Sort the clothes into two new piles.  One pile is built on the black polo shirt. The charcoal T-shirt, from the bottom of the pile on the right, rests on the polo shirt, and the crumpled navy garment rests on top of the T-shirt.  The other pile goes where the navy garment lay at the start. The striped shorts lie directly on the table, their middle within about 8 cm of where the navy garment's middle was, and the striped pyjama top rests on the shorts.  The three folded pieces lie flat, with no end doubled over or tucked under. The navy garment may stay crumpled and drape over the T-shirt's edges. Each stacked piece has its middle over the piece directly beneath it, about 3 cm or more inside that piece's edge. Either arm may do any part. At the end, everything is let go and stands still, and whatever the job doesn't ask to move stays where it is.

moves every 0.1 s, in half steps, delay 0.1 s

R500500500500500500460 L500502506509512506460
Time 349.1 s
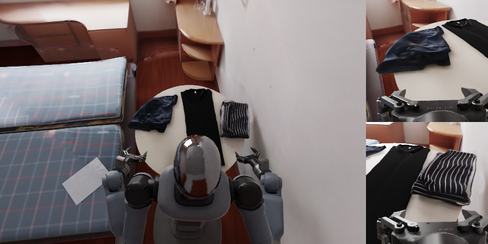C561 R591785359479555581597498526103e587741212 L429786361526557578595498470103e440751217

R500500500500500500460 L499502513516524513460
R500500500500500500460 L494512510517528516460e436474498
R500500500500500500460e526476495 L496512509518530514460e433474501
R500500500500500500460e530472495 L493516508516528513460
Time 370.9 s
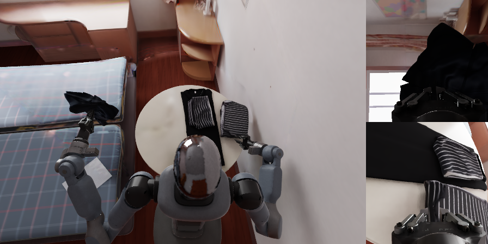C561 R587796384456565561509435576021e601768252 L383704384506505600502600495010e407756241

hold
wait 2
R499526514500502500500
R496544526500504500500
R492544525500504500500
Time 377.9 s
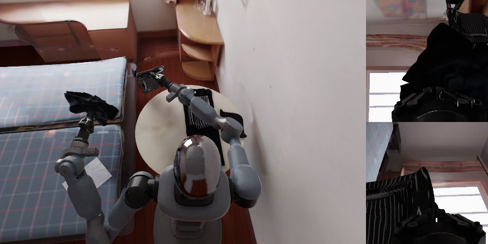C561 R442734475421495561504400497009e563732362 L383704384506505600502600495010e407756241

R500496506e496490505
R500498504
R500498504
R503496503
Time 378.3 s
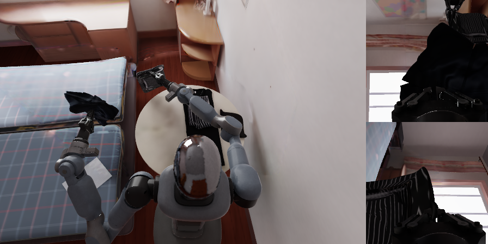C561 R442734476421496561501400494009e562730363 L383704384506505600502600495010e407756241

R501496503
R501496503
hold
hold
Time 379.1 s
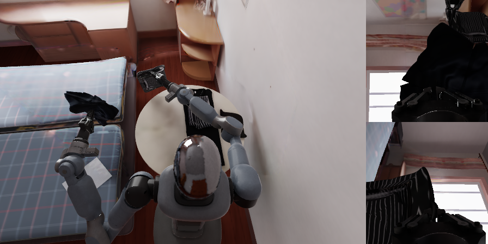C561 R444735475424496564501400495010e564731362 L383704384506505600502600495010e407756241

R492524445
R491520447496500499492
R503532445496506499492e532514489
R502544430494506498492e535518484
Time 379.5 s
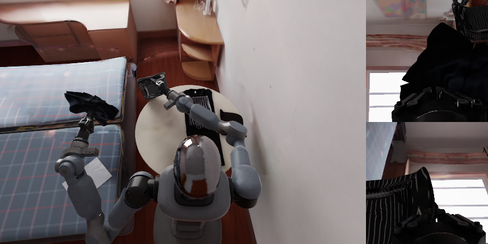C561 R444740465426499568501400499010e571737359 L383704384506505600502600495010e407756241

R495528448
R496524451496502499492
R504536448494506498492
R500552431490506498492
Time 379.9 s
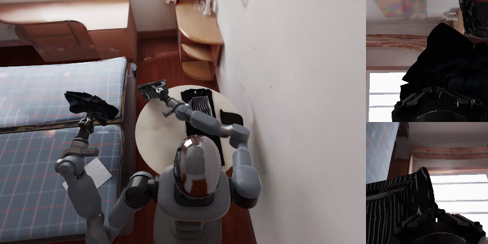C561 R445747455430502571499400502010e575740356 L383704384506505600502600495010e407756241

R495532453494502500492
R496530455494502500492
R504542452493506497492
R501556438491506496492
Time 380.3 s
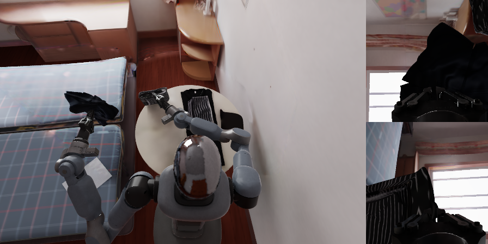C561 R446754446433506574499400507010e577745353 L383704384506505600502600495010e407756241

R496534455494502500492
R499534459494502500492
R505546455492506499492
R503562443488506497492
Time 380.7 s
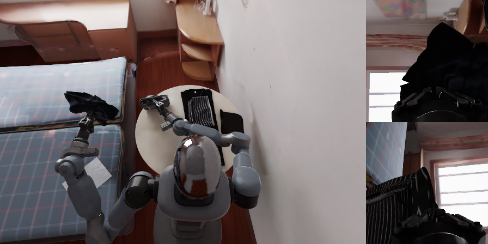C561 R446761438436510576499401512010e578749350 L383704384506505600502600495010e407756241

R500548461493502497491
R500542463493502497492e498538467
R504550457490504498492e497546458
R501564444487504499492
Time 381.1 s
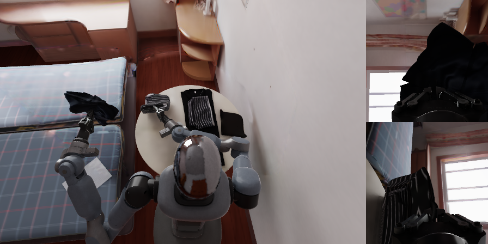C561 R447771430439516577498402518010e578755345 L383704384506505600502600495010e407756241

R500538463494502500492
R498540467492502499492
R500552463490502498492e494540457
R499568454486500499492e492548445
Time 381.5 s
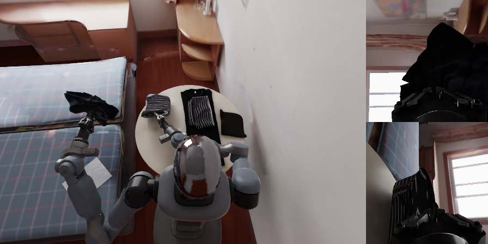C561 R448780423441521578498403524010e578760339 L383704384506505600502600495010e407756241

R500546468489500500492
R500542474492500499492
R499558470489500500492
R500576463486500499492e490536449
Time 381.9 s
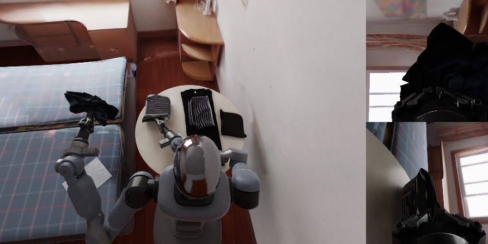C561 R448789417442526577498405531010e577767332 L383704384506505600502600495010e407756241

R500554474490500498491e490532455
R501552477489500500491
R501562475487500499492
R502576468486500497492
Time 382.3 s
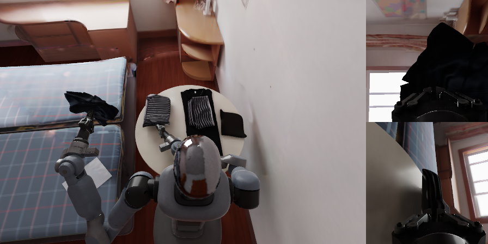C561 R448800412442532575498407538010e575771325 L383704384506505600502600495010e407756241

R501552477490498498492e493520465
R499526487494498498514e494516472
R500510494498500499513
R500504496500500500511
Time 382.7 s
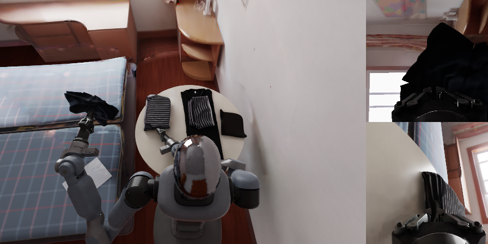C561 R448808409442536573496409542015e574774320 L383704384506505600502600495010e407756241

R501506496
R501506496
R501506496
R501506496
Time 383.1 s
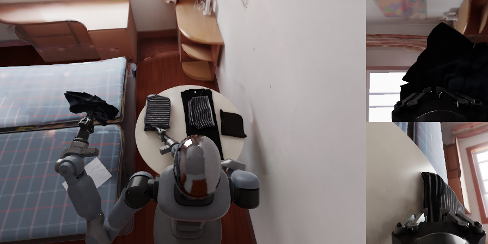C561 R448808409442536573497409542021e574774320 L383704384506505600502600495010e407756241

R506482490
R514458482
R513436477
R511434477e517504483
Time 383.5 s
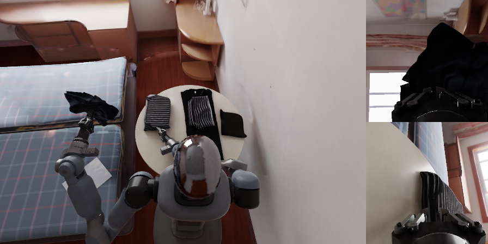C561 R451804407443537573496410543021e577774319 L383704384506505600502600495010e407756241

R504458484e506508481
R499484491
hold
hold
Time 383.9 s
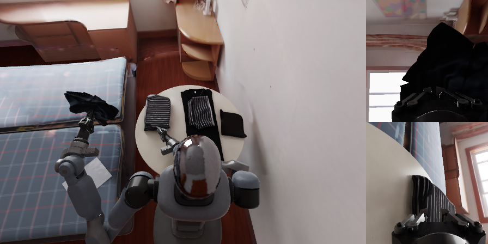C561 R452798404442537573496410542021e579774317 L383704384506505600502600495010e407756241

hold
R506500502497500501500e503500497
R522506509490500503500e512502487
R548514515481502503500e523506475
R574516521476504506500e532506463
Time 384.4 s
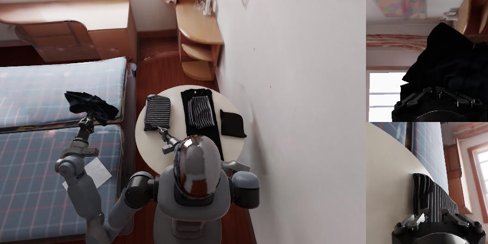C561 R455799405442540571497412547021e580775315 L383704384506505600502600495010e407756241

R592514522473504509500e538506453
R614510522471504508500e544506444
R631504516474502507500e549502438
R645494508476502506500e552498435
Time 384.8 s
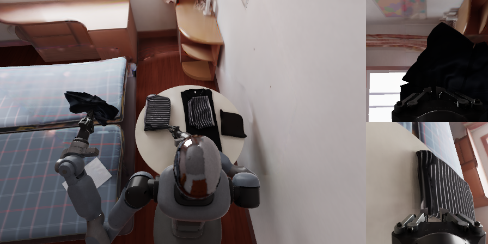C561 R475803409441551562501423564021e588776306 L383704384506505600502600495010e407756241

R656488498480500503500e553494433
R657478490487498499500e550490434
R656474482491496494500e549486436
R643472475494496493500e544484444
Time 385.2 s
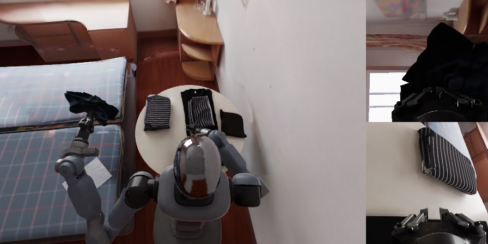C561 R506801407440559554500432574021e599774293 L383704384506505600502600495010e407756241

R629470474497496492500e539482451
R606476471497494490500e531484461
R580478478499496491500e522488472
R545486485500498494500e513492484
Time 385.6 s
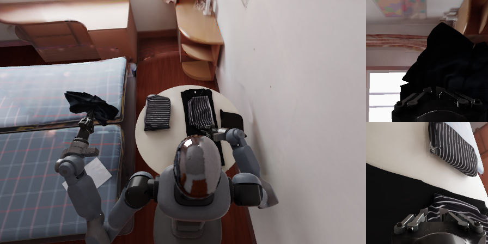C561 R531797402442564550493435576021e606771284 L383704384506505600502600495009e407756241

R516494493e506496491
R501498496
hold
hold
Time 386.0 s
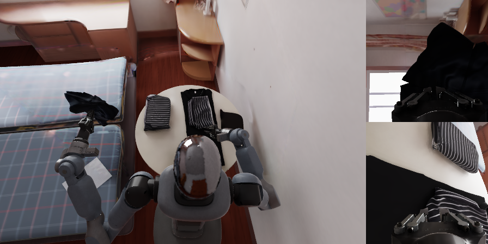C561 R535795401443566549491435575021e607770282 L383704384506505600502600495009e407756241

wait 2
R494518519
R491540539
R488552547499502502500
R491548544
R494536530
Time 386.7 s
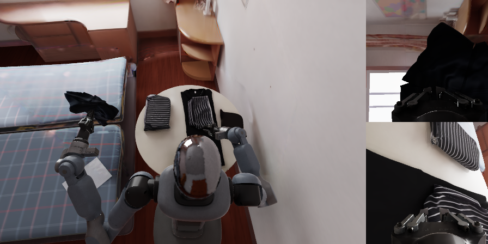C561 R533802407442565550491434575021e605772286 L383704384506505600502600495009e407756241

R497524529
R496516531
R495512528
R497510523
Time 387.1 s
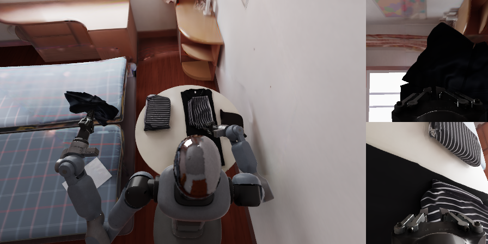C561 R532806413442565550492435575021e602773290 L383704384506505600502600495009e407756241

R497508518
R498506516
R499504514
R498504510
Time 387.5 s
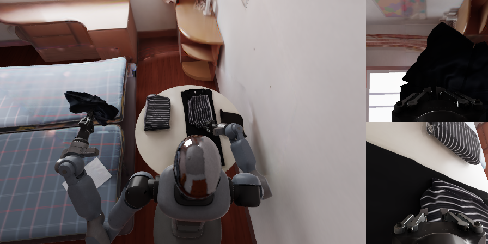C561 R532808416442565550492435575021e601773293 L383704384506505600502600495009e407756241

R498502510
R496502511
R497500512500502500479
R498500510500502500479
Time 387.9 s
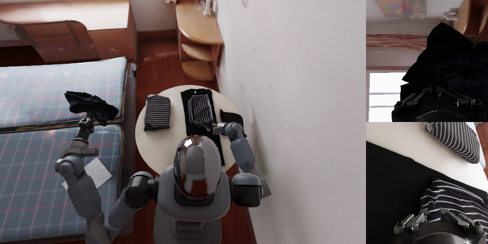C561 R532808418442565550492435575018e600773295 L383704384506505600502600495009e407756241

R500502506498500499487
R499502504498500499491
R499502502500500500491
R497502501500500500491
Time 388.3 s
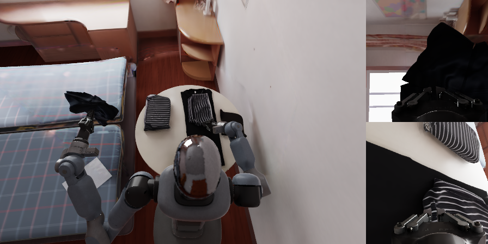C561 R532808419443565550492435576010e600773296 L383704384506505600502600495009e407756241

hold
R498462510514500501491
R496422520529500503491
R499398525535500503491
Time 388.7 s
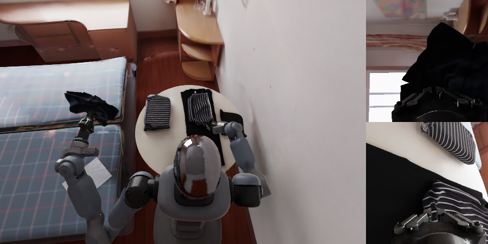C561 R531803421442562554492430571010e600773295 L383704384506505600502600495009e407756241

R499398523537500504491
R497398523537500504491
R495398524535500503491
R493394529533500503491
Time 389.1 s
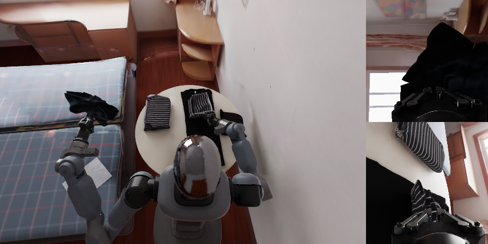C561 R531783426441544568495414551010e601773292 L383704384506505600502600495009e407756241

R491394533531500504491
R485392537529500503491
R484394539529500503491
R482394540527500502491
